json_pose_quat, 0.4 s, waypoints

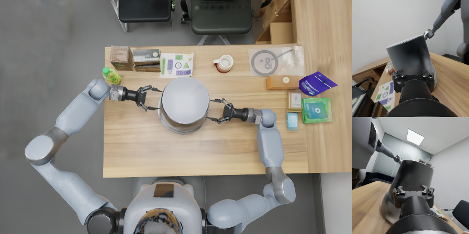R 452 -203 952, 14 99 8, 93 -16 33, 82. L 495 30 947, -10 -94 -32, -92 21 -32, 83. Camera 284 -42 2089, 11 0 -99, 0 -100 0
{"right": {"position": [0.452, -0.203, 0.952], "rotation": [0.384, -0.428, -0.524, -0.628], "gripper": 0.082}, "left": {"position": [0.495, 0.030, 0.947], "rotation": [0.359, 0.432, -0.689, 0.458], "gripper": 0.083}}

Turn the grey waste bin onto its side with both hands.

{"right": {"position": [0.451, -0.196, 0.976], "rotation": [0.402, -0.430, -0.516, -0.622], "gripper": 0.078}, "left": {"position": [0.490, 0.022, 0.973], "rotation": [0.378, 0.436, -0.682, 0.450], "gripper": 0.078}}
